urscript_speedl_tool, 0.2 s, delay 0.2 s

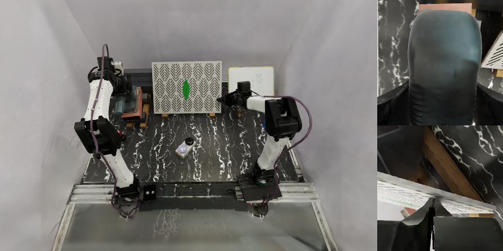R 178 768 654, -39 63 67, 26 77 -58, 0. L -357 642 600, -8 78 62, 99 0 13, 69. Camera 852, -2 86 52, 100 2 0

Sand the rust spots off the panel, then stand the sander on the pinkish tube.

speedl(in_tool([-0.004, 0.001, -0.001, 0.00, 0.00, 0.00]), a=5) # right
rq_move(255) # right
speedl(in_tool([0.002, 0.011, -0.010, -0.03, 0.01, 0.04]), a=5) # left
rq_move(0) # left
